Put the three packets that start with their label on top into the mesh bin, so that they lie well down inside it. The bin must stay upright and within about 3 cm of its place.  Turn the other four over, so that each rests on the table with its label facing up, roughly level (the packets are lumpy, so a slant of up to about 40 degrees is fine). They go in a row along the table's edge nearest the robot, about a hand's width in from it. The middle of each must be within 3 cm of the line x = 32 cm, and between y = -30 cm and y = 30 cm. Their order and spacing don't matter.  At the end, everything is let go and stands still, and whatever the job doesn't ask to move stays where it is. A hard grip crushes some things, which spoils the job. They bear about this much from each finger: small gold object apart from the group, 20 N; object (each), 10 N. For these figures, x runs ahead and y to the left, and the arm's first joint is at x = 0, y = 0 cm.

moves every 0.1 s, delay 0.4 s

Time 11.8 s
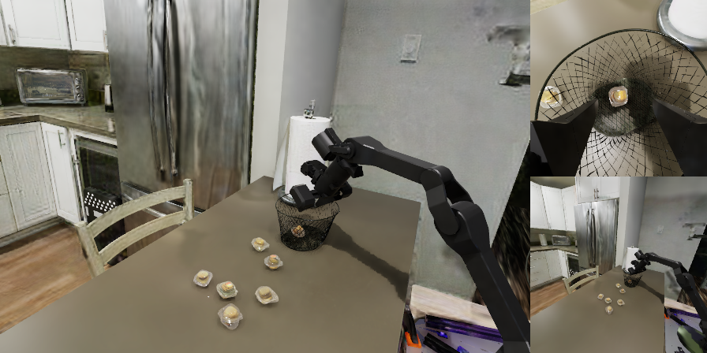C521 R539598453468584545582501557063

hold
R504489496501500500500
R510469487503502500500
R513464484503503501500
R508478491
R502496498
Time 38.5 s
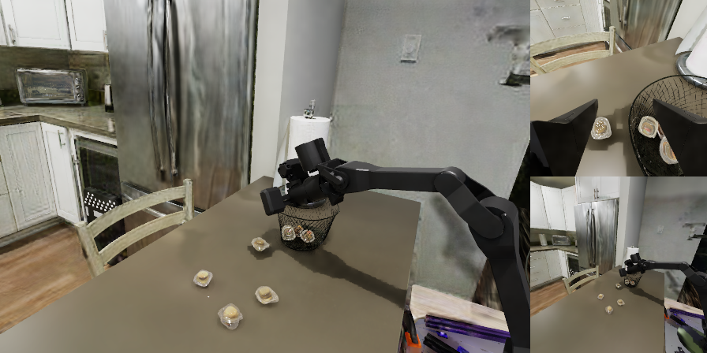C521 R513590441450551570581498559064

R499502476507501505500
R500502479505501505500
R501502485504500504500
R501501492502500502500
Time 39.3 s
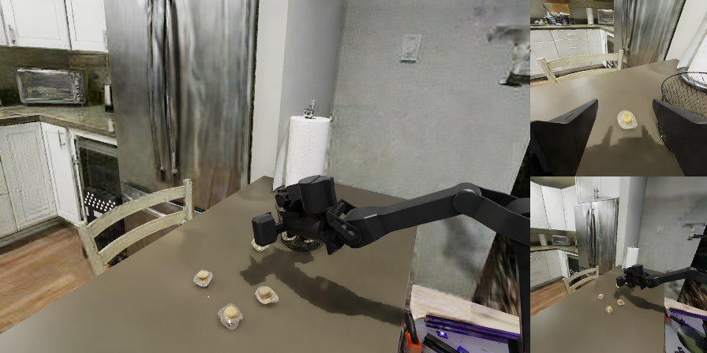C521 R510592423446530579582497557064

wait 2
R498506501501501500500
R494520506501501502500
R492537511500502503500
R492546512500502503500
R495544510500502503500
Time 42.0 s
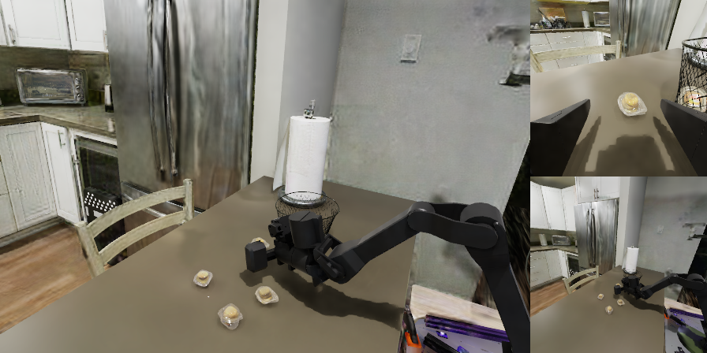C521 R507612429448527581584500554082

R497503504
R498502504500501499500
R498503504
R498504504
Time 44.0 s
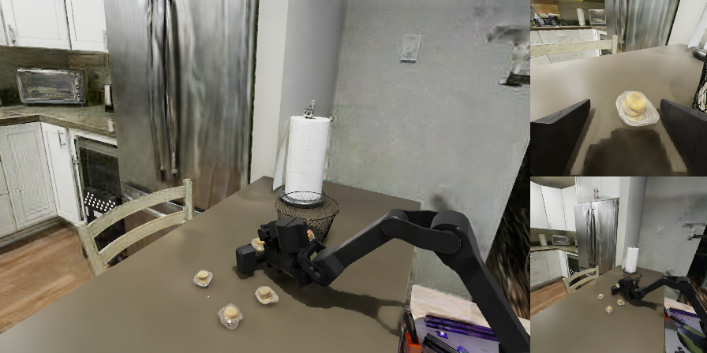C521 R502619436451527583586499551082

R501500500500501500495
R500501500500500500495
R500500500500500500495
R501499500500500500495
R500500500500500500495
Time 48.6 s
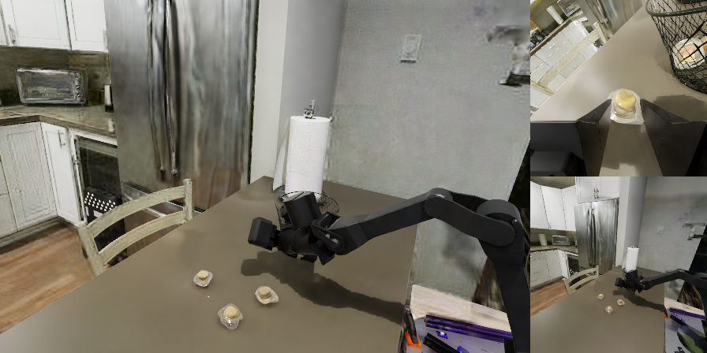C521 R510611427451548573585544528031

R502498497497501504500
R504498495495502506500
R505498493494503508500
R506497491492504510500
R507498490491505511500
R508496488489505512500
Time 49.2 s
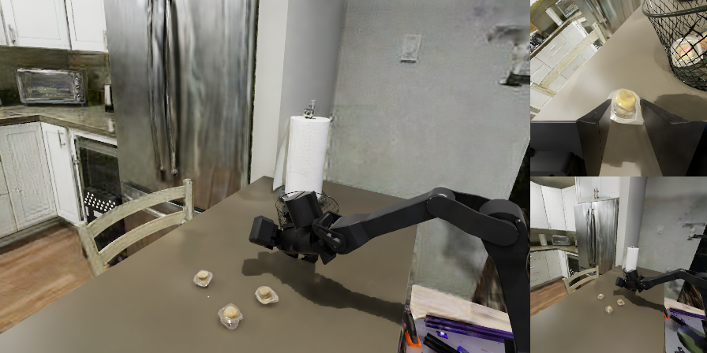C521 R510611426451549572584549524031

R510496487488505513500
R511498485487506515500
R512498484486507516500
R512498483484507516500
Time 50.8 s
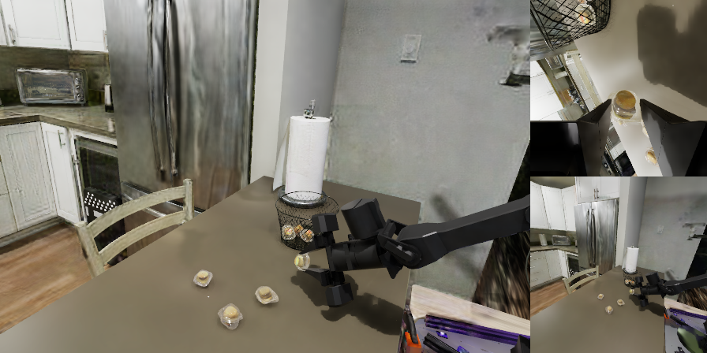C521 R530608399435554554513577438031

R515507481479509512500
R515508482480509511500
R514508483481508511500
R512508484482507510500
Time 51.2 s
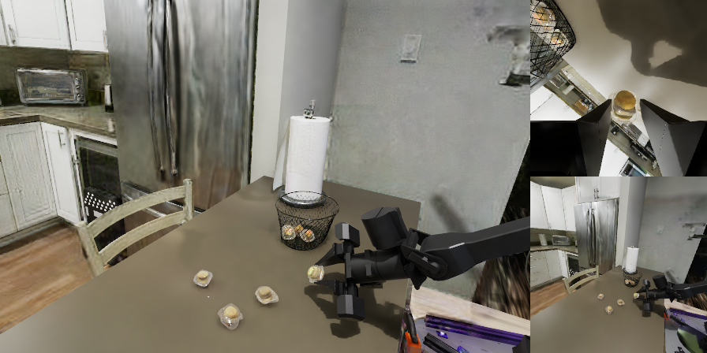C521 R536609391431555548489557419031

R511508485483507509500
R510507487485507508500
R509507488487506507500
R508506490488505506500
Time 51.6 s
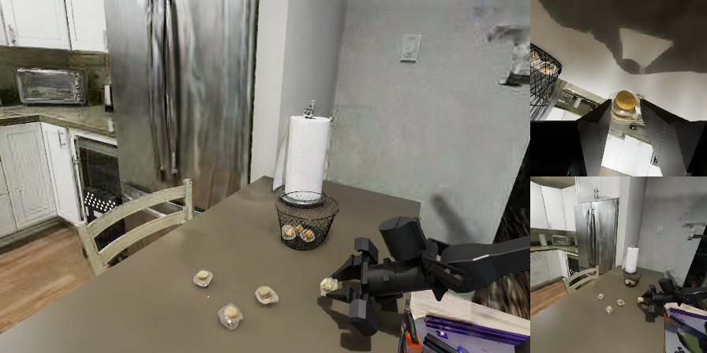C521 R542612383428556541472531409031

R506505491490504505500
R505504493492503503500
R504504495494503502500
R502502497496502502500
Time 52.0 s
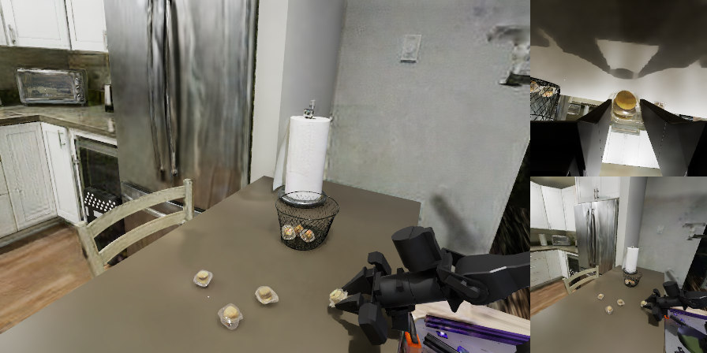C521 R545615379426555538461511408031

hold
hold
hold
hold
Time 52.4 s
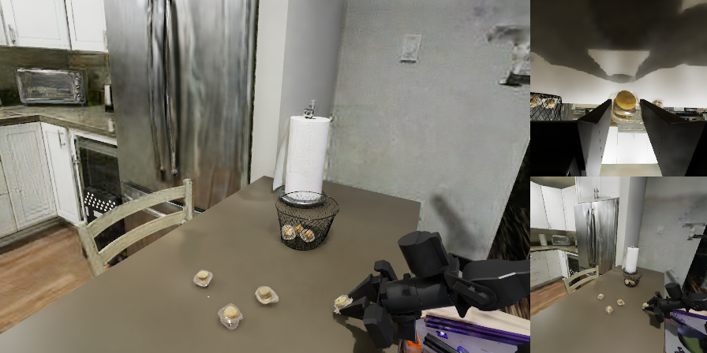C521 R547616377425556536458502409031

hold
R500501500
R500504500
R500505500
R500505500
R500504500
R500505500
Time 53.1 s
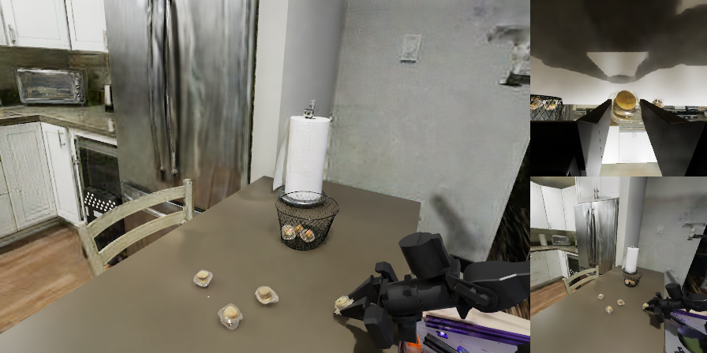C521 R547616377425555536457501410031

R500504500
R500501500500500500534
R500501500500500499534
R500500500500500500522
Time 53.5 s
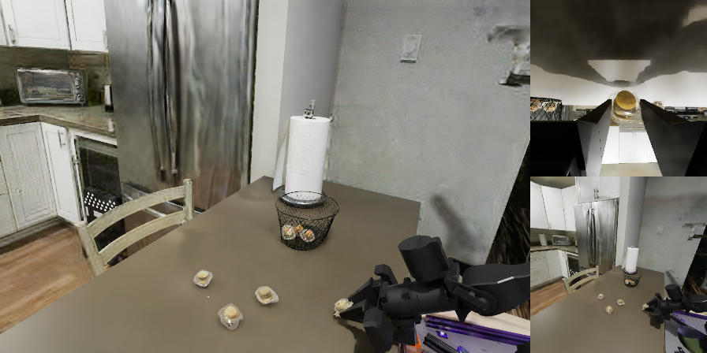C521 R547618377425556536457501410031

hold
hold
hold
hold
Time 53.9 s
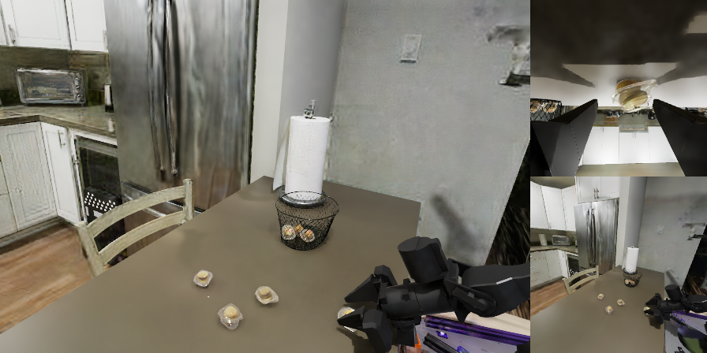C521 R547618377425556536457501410067

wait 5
R499499501501499498500
R496495504501499495500
R492490508502498492500
R490485511503497488500
R490482512504496485500
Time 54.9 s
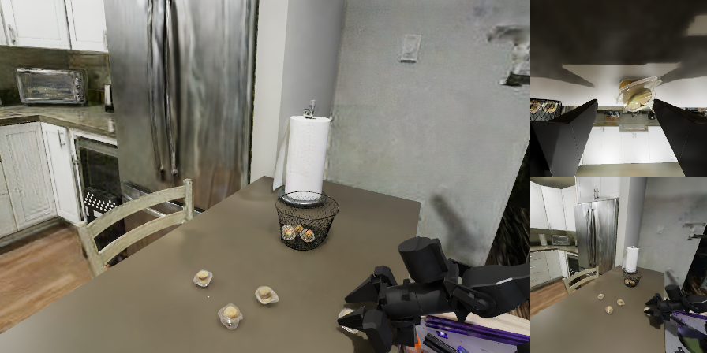C521 R547618377425556536457502410064

R492480511503495485500
R494480509503495485500
R496481508502495486500
R498485506502496489500
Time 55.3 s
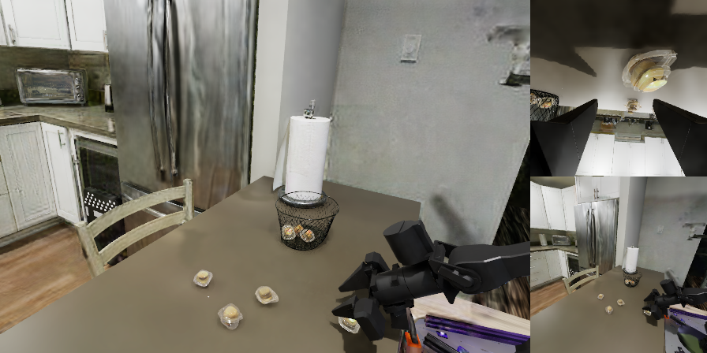C521 R543613381433566535462511408064

R500491504501497493500
R500497501
hold
hold
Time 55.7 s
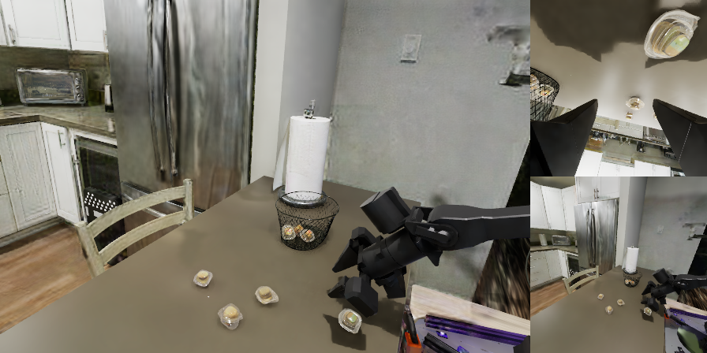C521 R541605384444576533472520406064

hold
hold
hold
hold
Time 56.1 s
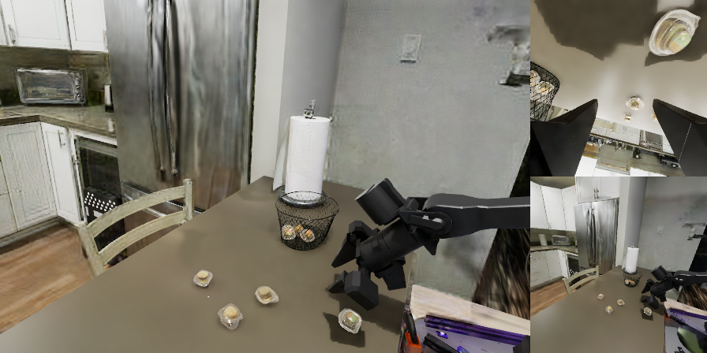C521 R541605384446578532474521406064

hold
R491500501499499502500
R470502504496494507500
R445506506493489512500
R431510506491484515500
R431514505491483515500
R443514503493485513500
R464511502495491508500
R485504501498496504500
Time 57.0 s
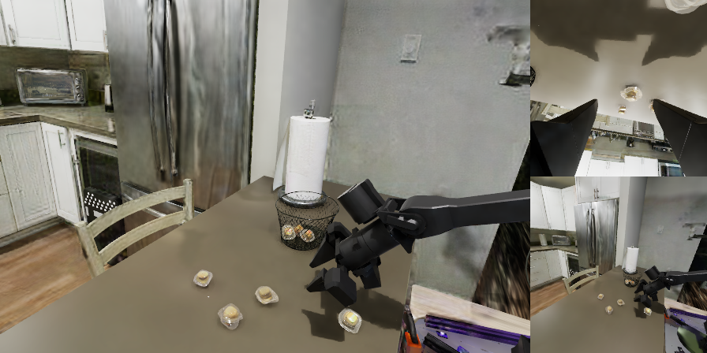C521 R526607386435573521482512402064

R497501501
hold
hold
hold
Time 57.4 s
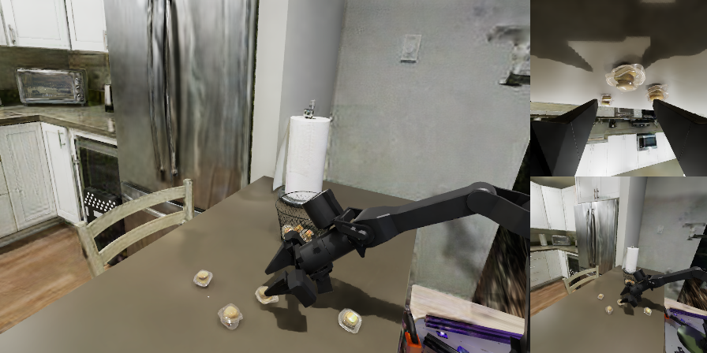C521 R507612387422563503497501400064

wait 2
R499509500
R498525500
R499531500
R500519500
R500504500
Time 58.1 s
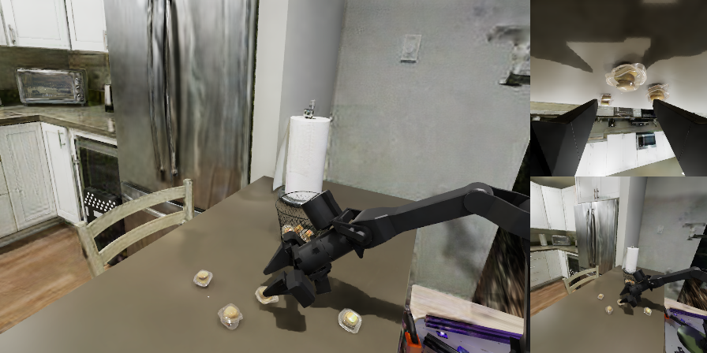C521 R507613387422562502497501400064

hold
hold
hold
hold
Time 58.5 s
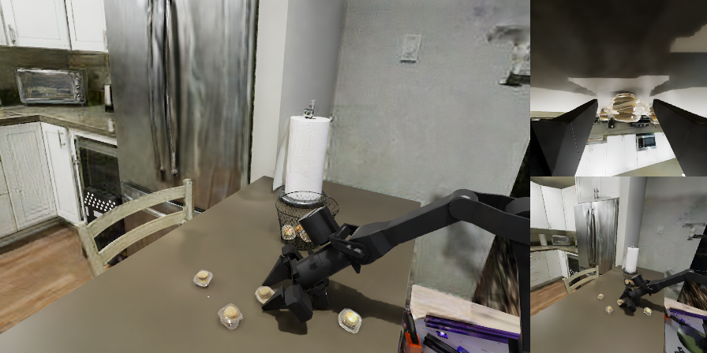C521 R507621387422563502498501400064

R500501500500500500495
R499500500500500500495
R499500500500500500495
R500500501500500500495
R500500500500500500495
R500500500500500500495
R500500500500499500495
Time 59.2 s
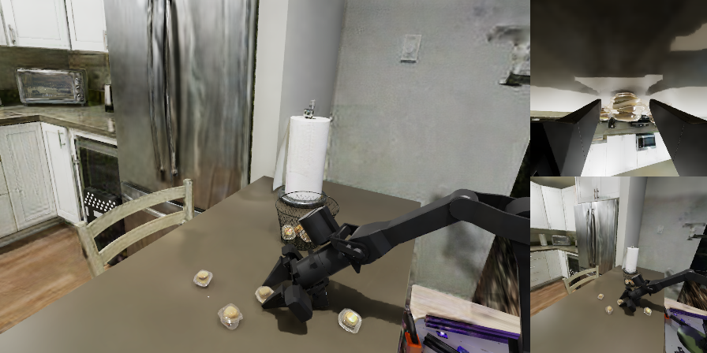C521 R507621387422562502498501400058

R500500501500500500495
R500500500500500500495
R500500500500500500495
R500501499500500500495
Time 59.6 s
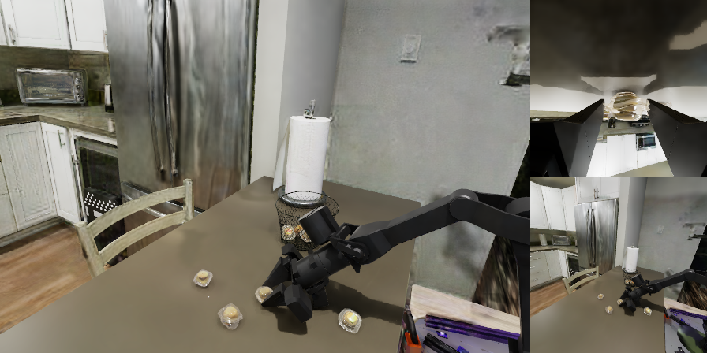C521 R507621387422562502498501400043

R500501500500500500495
R500500500500500500495
R500499500500500500508
hold
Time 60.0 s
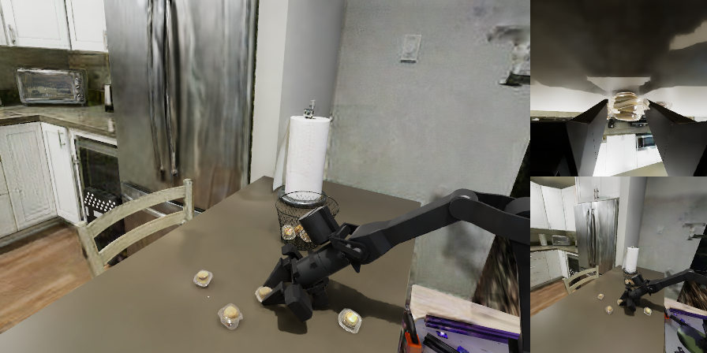C521 R507621387422562502498501400039

hold
hold
R500500501501500500500
R501499502503499500500
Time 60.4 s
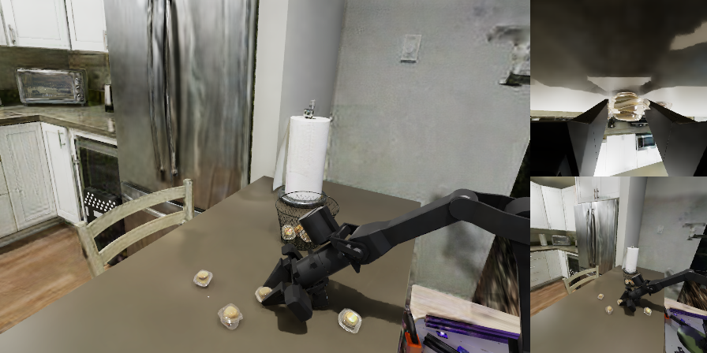C521 R507621387422562502498501400038

R503497503506498501500
R504495504510497501500
R505493506514496501500
R505491508517495502500
R507490509520495502500
R508489510522495501500
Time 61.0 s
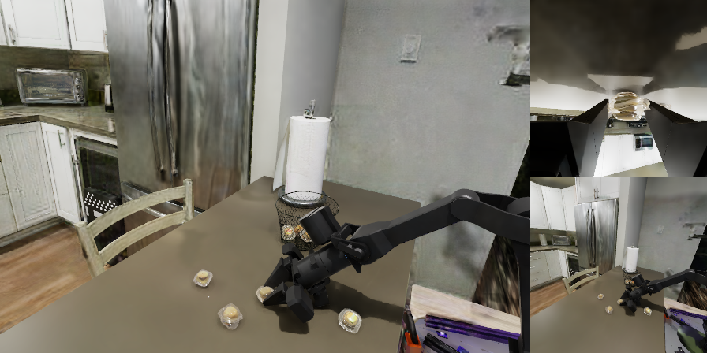C521 R508620388421562505500508400038

R509487510524494500500
R511487511526494500500
R513486512527494499500
R513485512528495498500
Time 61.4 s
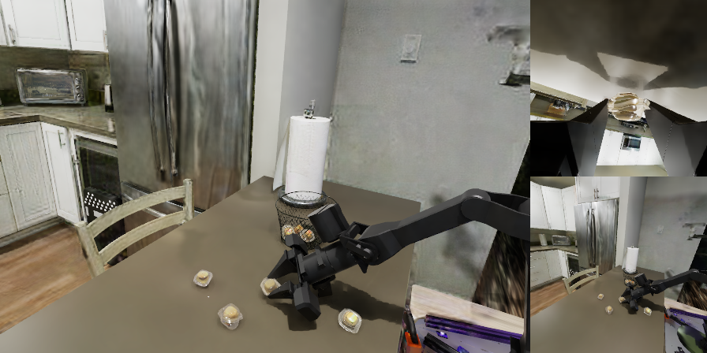C521 R510617391420558514508533406038

R514484512529495498500
R515484512530495497500
R516483512531496496500
R518484511531498494500
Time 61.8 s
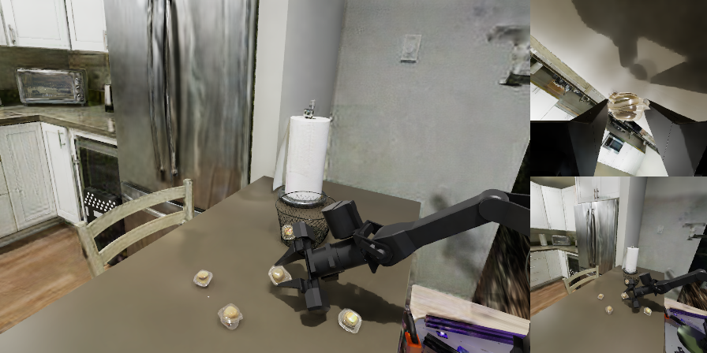C521 R515611396419552527517564425038

R518484511531498493500
R518484510530498493500
R519484509528499493500
R519485507527500492500
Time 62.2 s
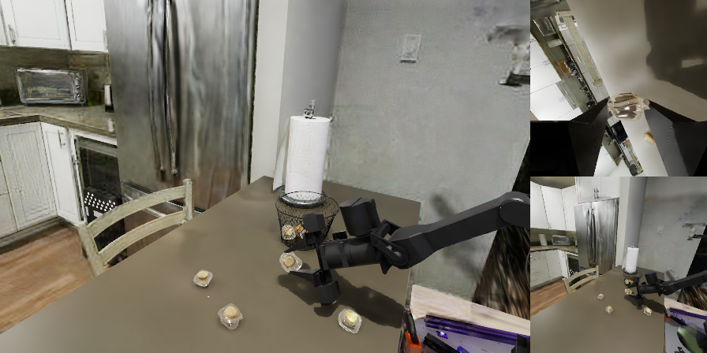C521 R521605401419543541525587459038

R519485508526501491500
R518485507525502491500
R517486506523502492500
R516489504520502492500
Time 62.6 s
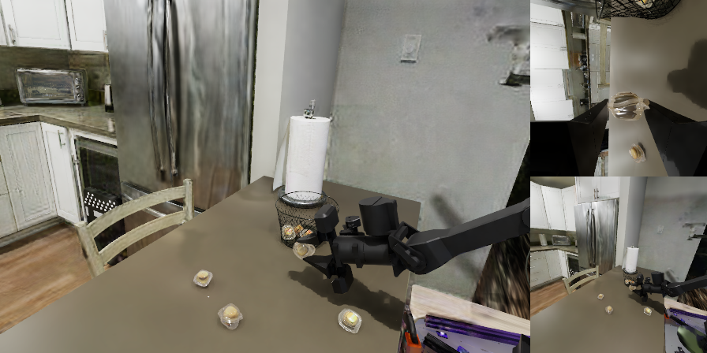C521 R529599405422533554536593496038

R515490503518502492500
R514491503516503493500
R512492503513503494500
R510493502510502495500
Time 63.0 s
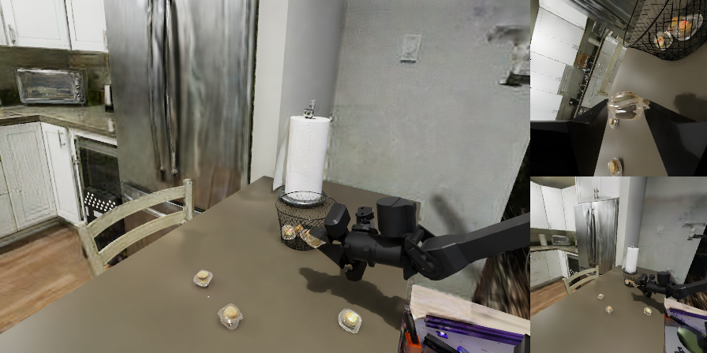C521 R536594407426523563547585524038

R507495501508501496500
R504497501505501498500
R502498501
hold
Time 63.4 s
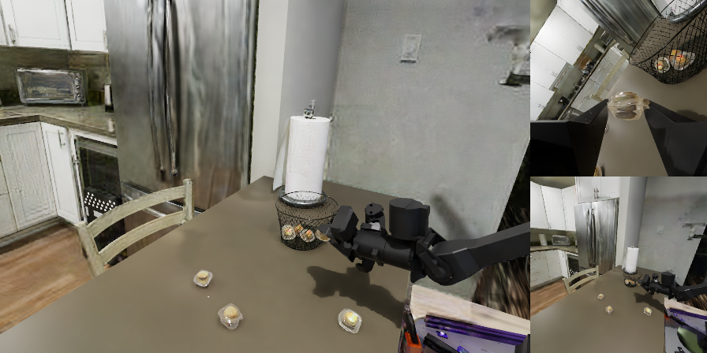C521 R540591408430518569556574537038

hold
hold
hold
R501501501502500499500
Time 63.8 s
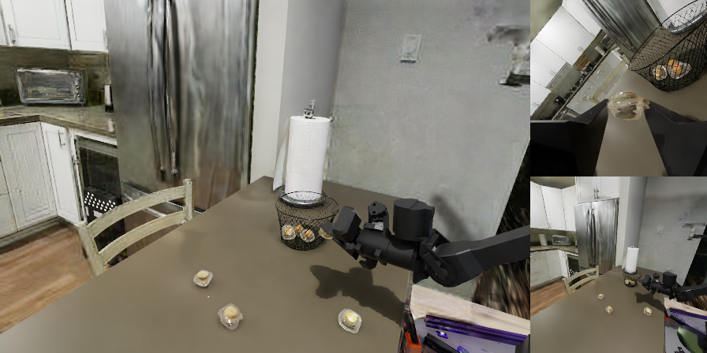C521 R541591409431516570558571540038

R505508505506502496500
R510518508510504491500
R515525511514506486500
R521529511517507483500
R526531510519508480500
R530529508519509479500
